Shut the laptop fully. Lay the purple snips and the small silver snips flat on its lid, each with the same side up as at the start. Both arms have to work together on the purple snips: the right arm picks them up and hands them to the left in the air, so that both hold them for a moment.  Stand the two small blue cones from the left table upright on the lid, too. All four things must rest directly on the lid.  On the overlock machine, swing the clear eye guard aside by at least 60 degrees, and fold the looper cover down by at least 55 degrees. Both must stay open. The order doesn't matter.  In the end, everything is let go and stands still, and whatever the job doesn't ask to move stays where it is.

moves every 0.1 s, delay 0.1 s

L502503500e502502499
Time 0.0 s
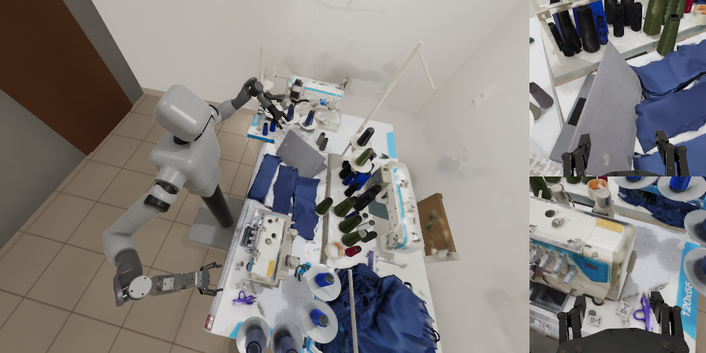C559 R459700261581557512516499401072e348695298 L532703464567557453443500418073e423708488

L509512499499499501500e507506495
L517523497498498503500e514512490
L524532492498498504500e521516485
L530538483499499505500e527519480
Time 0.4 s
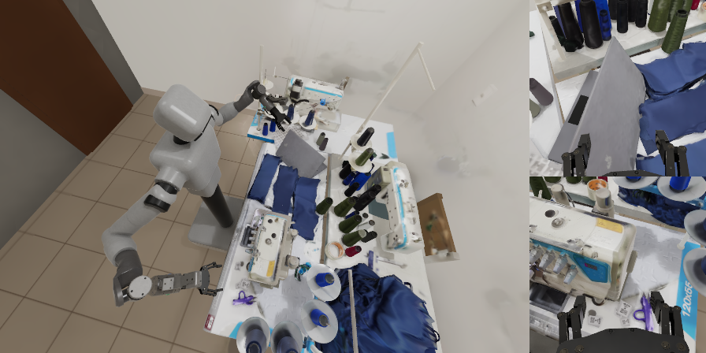C559 R459700261581557512516499401072e348695298 L537709464567559454445498417073e426711486

L534541473500500505500e533518477
L535538464501502505500e536516475
L534534458503504505500e537513475
L531527455504505503500e536509476
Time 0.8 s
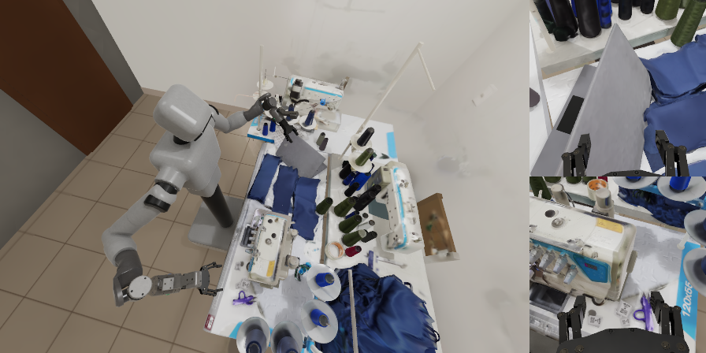C559 R459700261581557512516499401072e348695298 L550726454562565456445496416073e439717477

L527520458504505502500e531505479
L521513466504505501500e525502484
L513506479503503500500e516501490
L505502491e506500496
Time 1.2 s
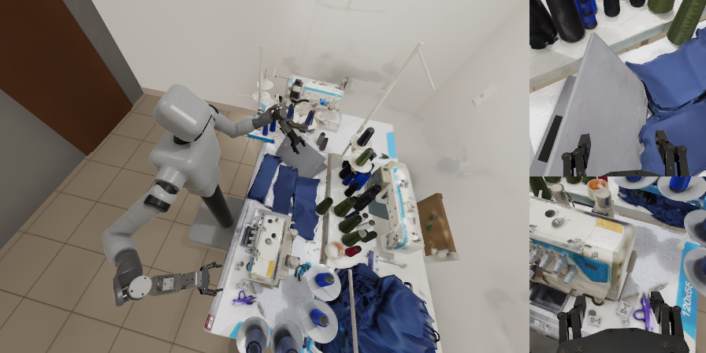C559 R459700261581557512516499401072e348695298 L560734440558569457440500420073e450720470

L501501498
hold
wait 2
L502502501
L505503503
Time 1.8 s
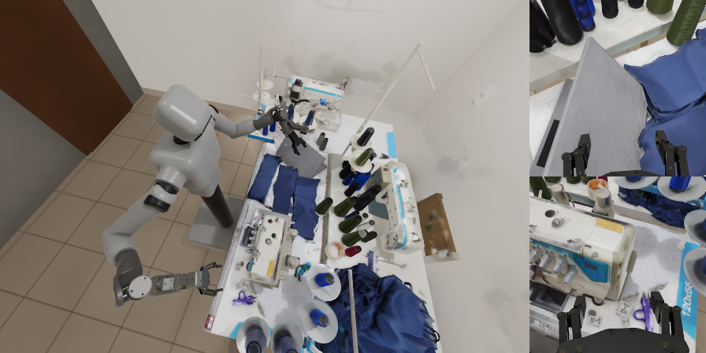C559 R459700261581557512516499401072e348695298 L561734438558569457440500420073e451720469

L508504506
L509505508e504493509
L510506508e504492511
L509508510
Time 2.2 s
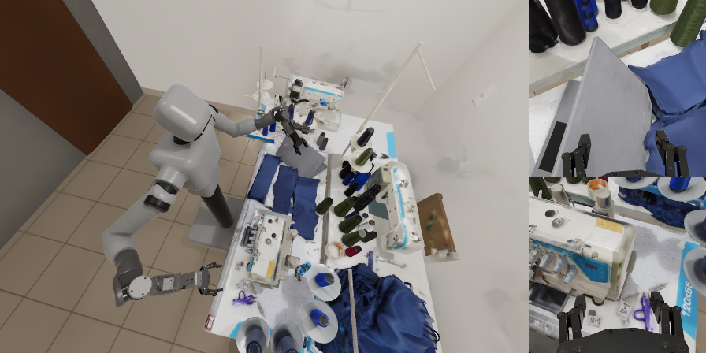C559 R459700261581557512516499401072e348695298 L564736440558569456440500420073e452718470

L509508508
L510508509
L510509508
L509509508
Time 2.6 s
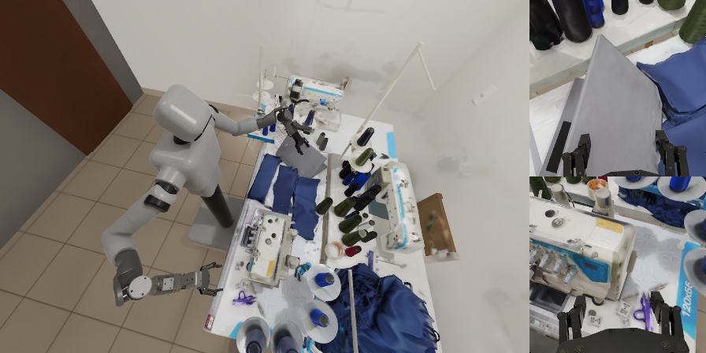C559 R459700261581557512516499401072e348695298 L567739443558569457440500420073e454717471

L508509508e504494505
L508510508e504494506
L508511509
L508511508
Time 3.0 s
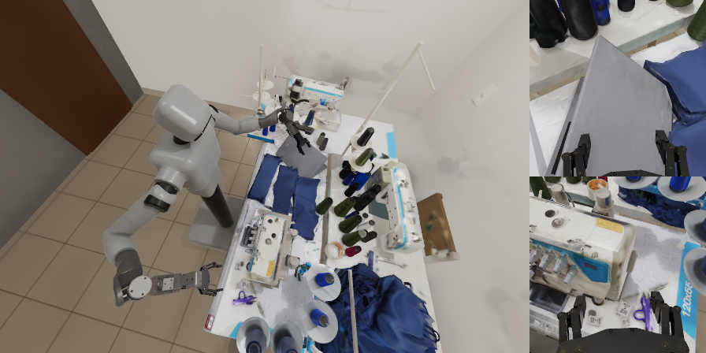C559 R459700261581557512516499401072e348695298 L571743446558569456440500420073e456715472

L508510507
L508510507
L508511506
L507512506
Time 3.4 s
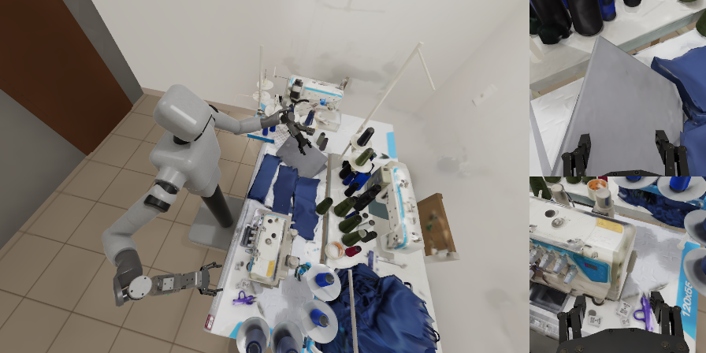C559 R459700261581557512516499401072e348695298 L574747449558569457440500420073e458715472

L506512506
L506513505
L506513505
L505513505
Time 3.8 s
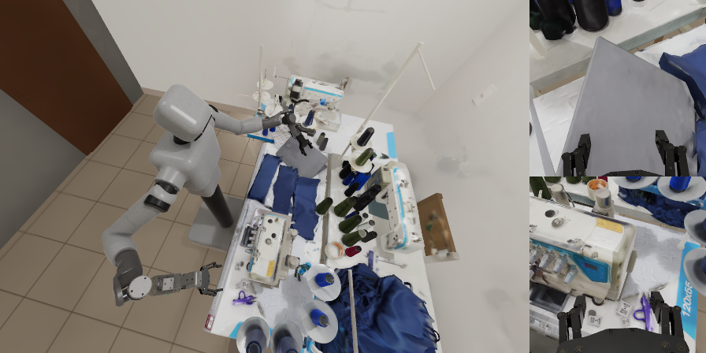C559 R459700261581557512516499401072e348695298 L576752451558569457440500420073e460714471

L505513504
L505514504
L505514504
L504514504
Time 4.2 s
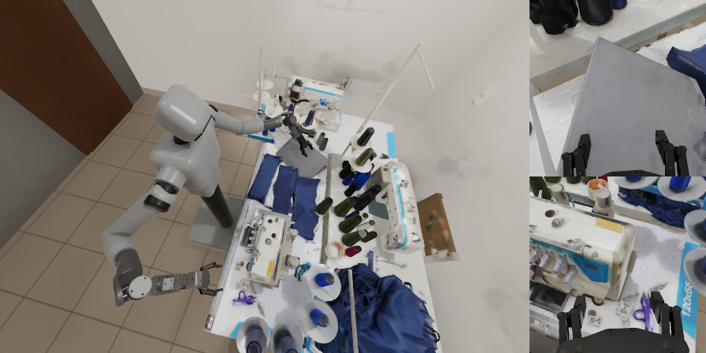C559 R459700261581557512516499401072e348695298 L579757453558569457440500420073e461714470

L504514503
L503514503
L502509501
L502508501
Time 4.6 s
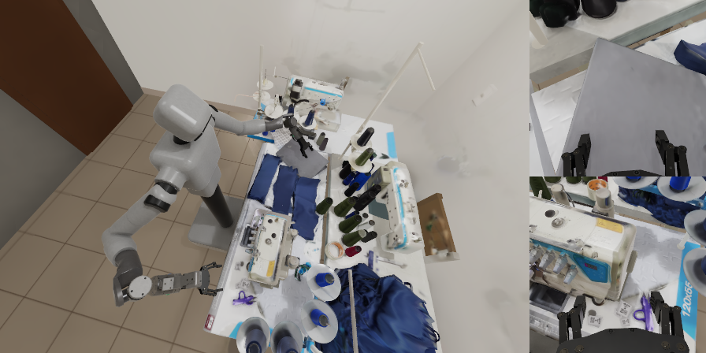C559 R459700261581557512516499401072e348695298 L580762454558569457440500420073e463714469

L502509501
L501510501
L501509501
L501508501
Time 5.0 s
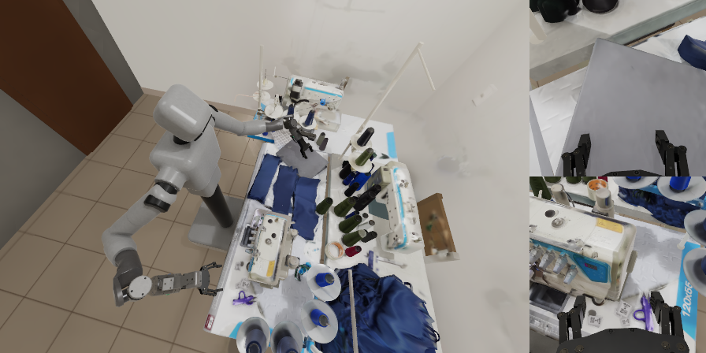C559 R459700261581557512516499401072e348695298 L581765454558569457440500420073e464714468

L501508501
L501508500
L501507500
L501506500
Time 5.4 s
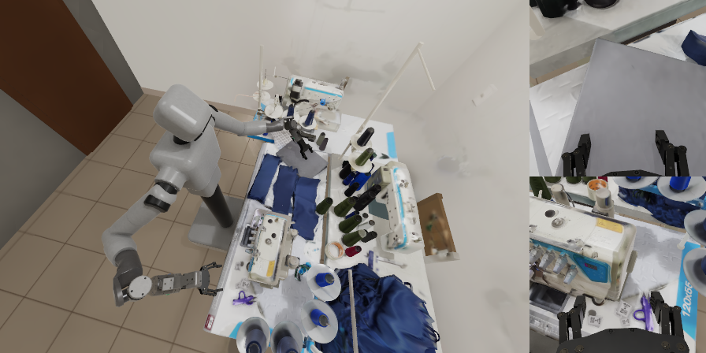C559 R459700261581557512516499401072e348695298 L581768455558569457440500420073e465714468

L500505500
L500505500
L500505500
L500506500
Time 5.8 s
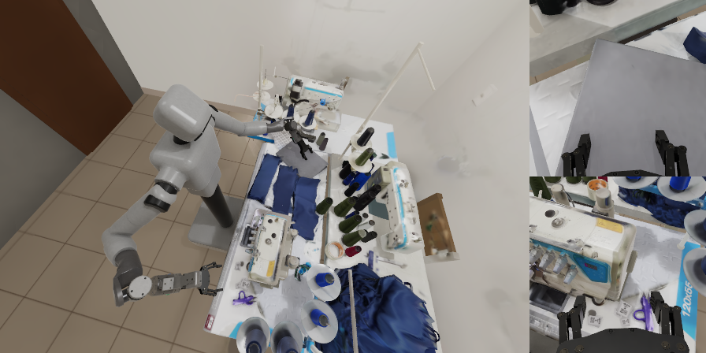C559 R459700261581557512516499401072e348695298 L581770455558569457440500420073e465714467

L500504500
L500504500
L501504500
L501505500
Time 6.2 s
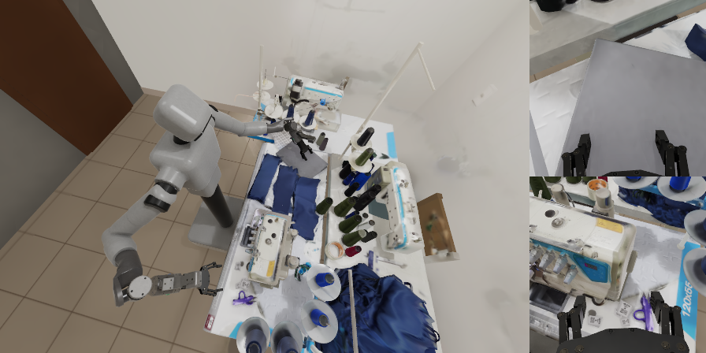C559 R459700261581557512516499401072e348695298 L581771455558569457440500420073e466714467

L500505499
L500505499
L500505499
L500505500
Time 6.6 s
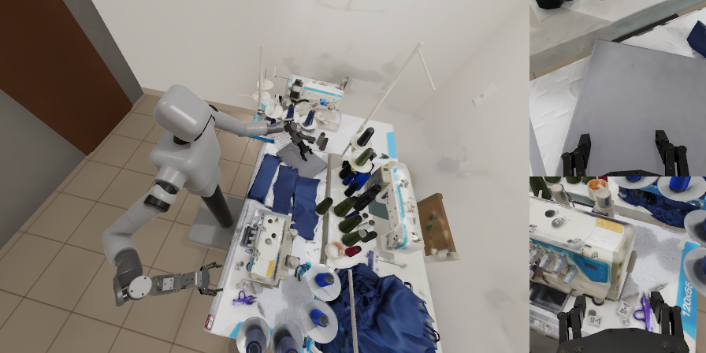C559 R459700261581557512516499401072e348695298 L582773455558569457440500420073e466713466

L500503500
hold
hold
hold
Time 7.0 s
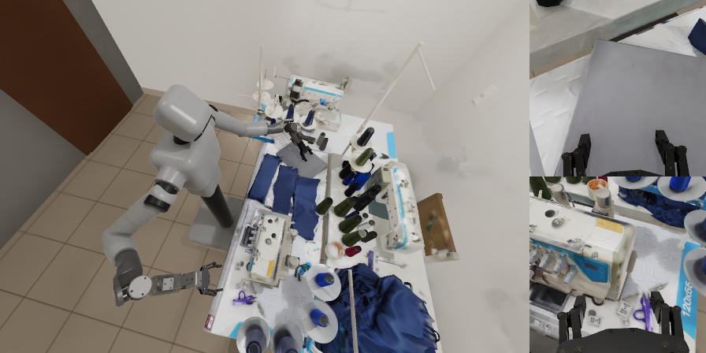C559 R459700261581557512516499401072e348695298 L582774455558569457440500420073e466713466

L500502499
L500503499
L500504500
L500505500
L500505500
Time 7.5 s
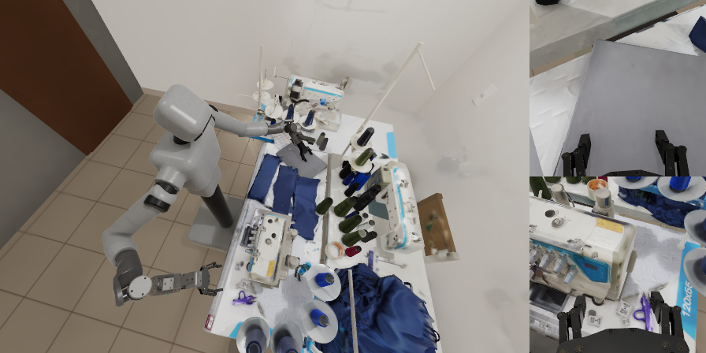C559 R459700261581557512516499401072e348695298 L582775455558569457440500420073e467713466

L499504500
L499504500
L500505500
L499505500
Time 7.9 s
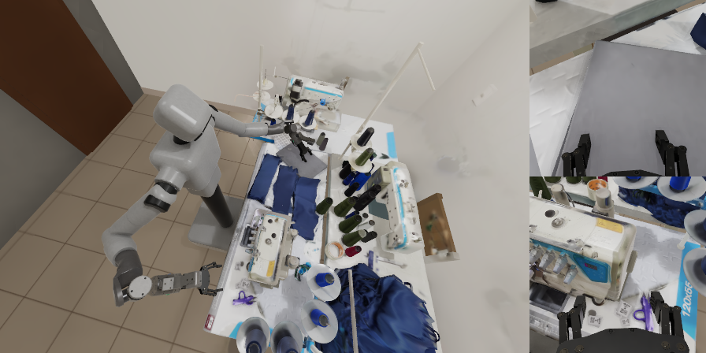C559 R459700261581557512516499401072e348695298 L582776455558569457440501420073e467713465

L498506500
L498508500
L500500500500500500500
L500500500
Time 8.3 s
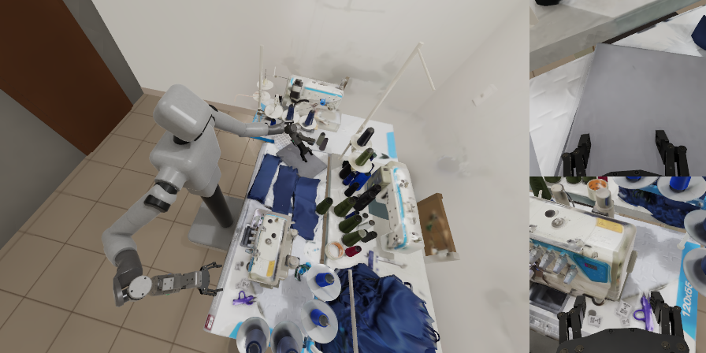C559 R459700261581557512516499401072e348695298 L583776455559568456440501420073e467713465

hold
hold
L498489493
L496477487
L496464478500501499490
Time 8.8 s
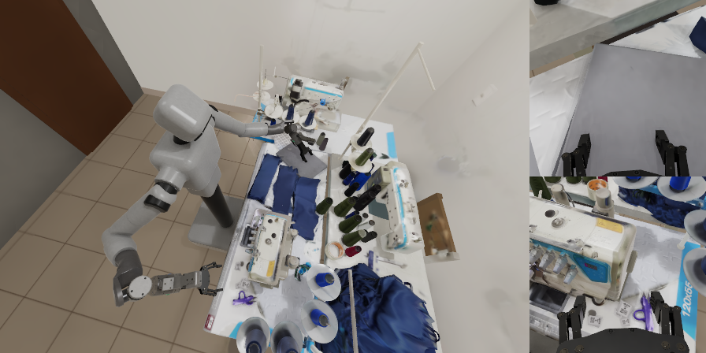C559 R459700261581557512516499401072e348695298 L582774454558569457440501420073e466714465

L495460474499500499490
L497474483499501498493
L499491494
hold
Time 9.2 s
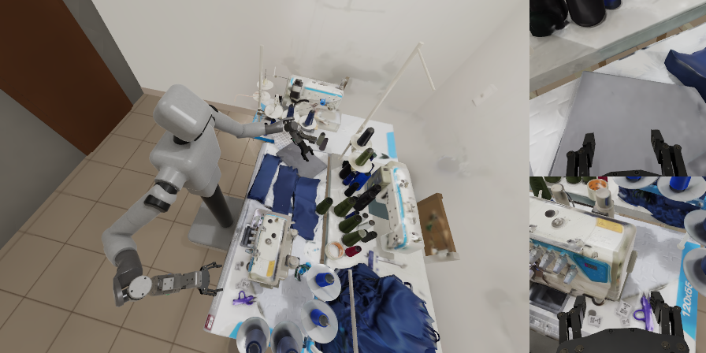C559 R459700261581557512516499401072e348695298 L581763446558568456439501420063e463716466

hold
hold
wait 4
R500503495e501501500
R501513483500502499500e504505499
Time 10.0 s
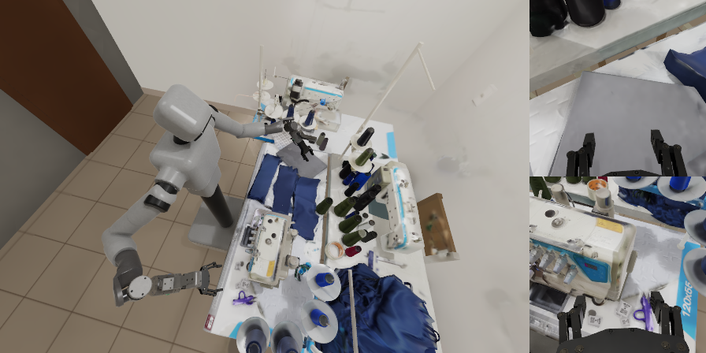C559 R458700261581557512516499401072e348696298 L580762446559568456439501421063e462716466

R503528469500504499500e508509497
R503545459501505500500e512513496
R502561456502505502500e515515495
R502575460501504504500e518516494
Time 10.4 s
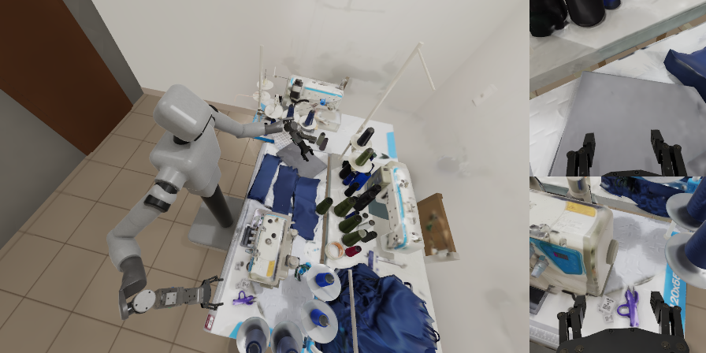C559 R459715247582557508511498401072e352699297 L580762446559568456439501421063e462716466

R501585470501502506500e519517494
R499589482501500507500e519516494
R498585491501498508500e518513494
R497574499501496508500e517511494
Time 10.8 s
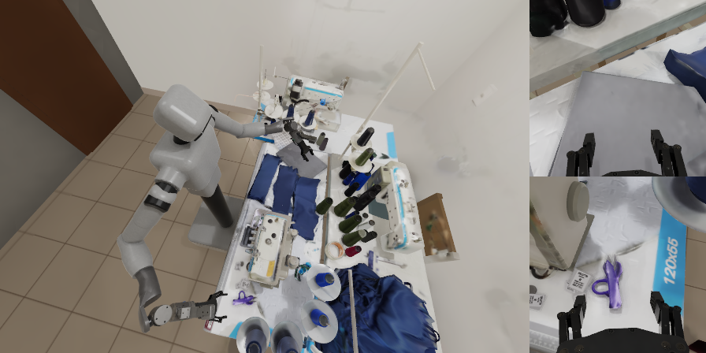C559 R458750236576565506509499400072e358705295 L580762446559568456439501421063e462716466

R497556503500496507500e513508495
R499534503500497504500e508505497
R501513501e504502498
R501501499
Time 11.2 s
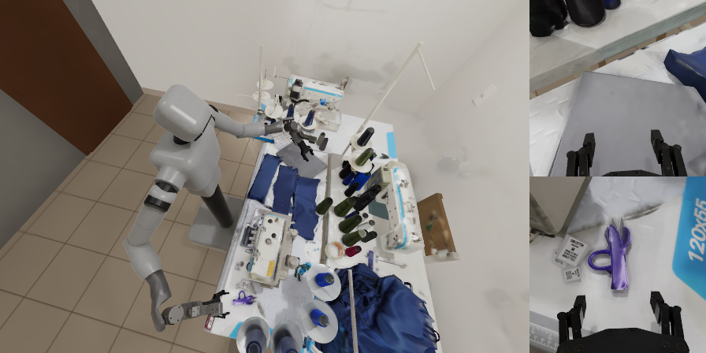C559 R456770237570570510513500401072e363708294 L580762446559568456439501421063e462716466

R501498499
hold
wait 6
R502502500500500500495
R503504500500501500495
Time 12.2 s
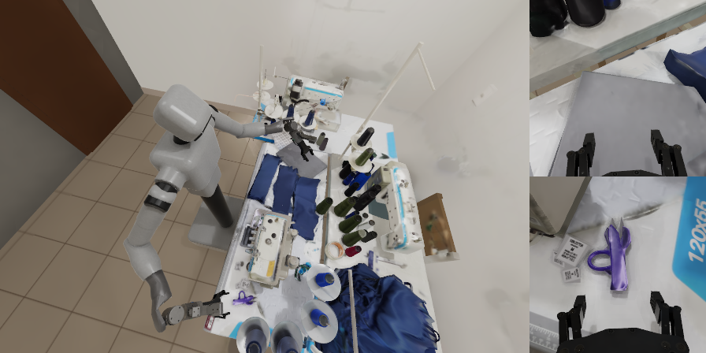C559 R457770237570570510514500401072e364709293 L580762446559568456439501421063e462716466

R506508500500501500488
R508510501500501500490
R509511501500500500485e503499495
R508511502500500500489e503499495
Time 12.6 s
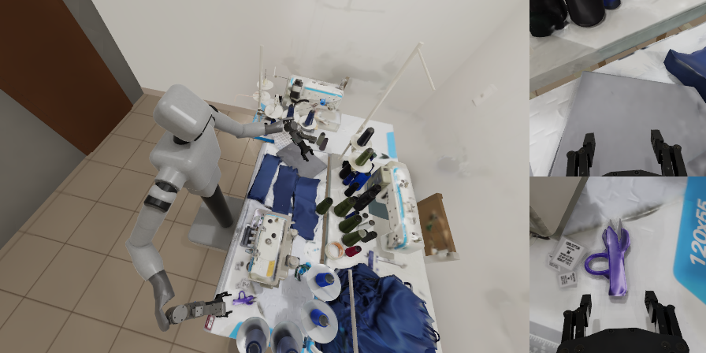C559 R459772237570571509513499401058e365709293 L580762446559568456439501421063e462716466

R507511501500500500488
R508510501501501500492
R508510501501501500494
R508510501
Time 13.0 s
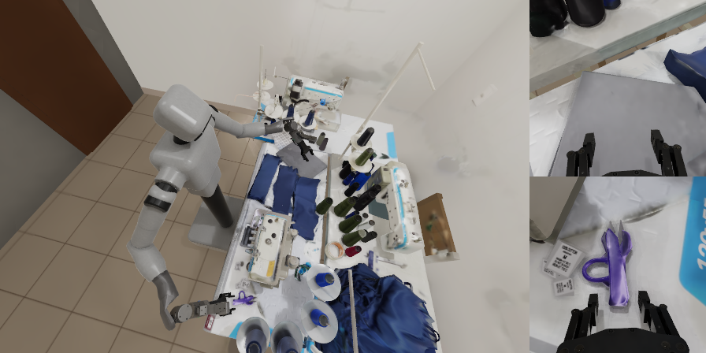C559 R462776237570571509513500401045e367710291 L580762446559568456439501421063e462716466

R509510501
R509510501
R505507501500500500460
R502503500500500500460
